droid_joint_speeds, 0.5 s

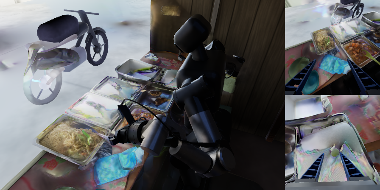R joints 42 -42 -46 -122 113 -60 88, 220 -534 105, 56 -12 -82, -25 -97 -4, 54. L joints 33 41 71 -130 -72 -81 -56, 247 405 290, 75 -32 -57, -42 -91 -4, 101. Camera -99 923 926, 34 -74 -58, -91 -41 0

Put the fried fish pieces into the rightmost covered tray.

[-0.13, -0.24, 0.34, -0.27, -0.10, -0.04, -0.30, 0.39, 0.00, 0.00, 0.00, 0.00, 0.00, 0.00, 0.00, 0.00]
